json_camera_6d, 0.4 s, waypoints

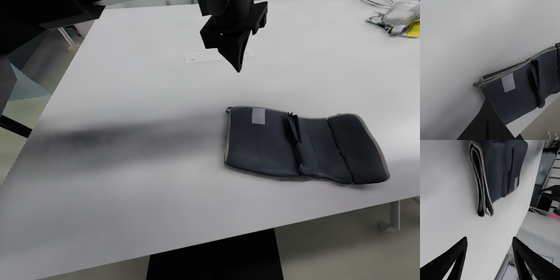R 442 -37 237, -75 1 67, -58 -51 -64, 58. L 65 -166 300, 32 45 83, 84 26 -47, 0. Base. Camera 306, 0 -49 -87
{"right": {"position": [0.442, -0.037, 0.237], "rotation": [-0.333, 0.861, -0.385, -0.577, -0.509, -0.638], "gripper": 0.058}, "left": {"position": [0.065, -0.166, 0.300], "rotation": [0.431, -0.852, 0.295, 0.842, 0.263, -0.470], "gripper": 0.000}, "base": [0.000, 0.000, 0.000]}

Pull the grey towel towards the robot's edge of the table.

{"right": {"position": [0.447, -0.051, 0.215], "rotation": [-0.320, 0.880, -0.350, -0.638, -0.473, -0.607], "gripper": 0.060}, "left": {"position": [0.051, -0.181, 0.281], "rotation": [0.426, -0.860, 0.280, 0.842, 0.265, -0.469], "gripper": 0.000}, "base": [0.000, 0.000, 0.000]}
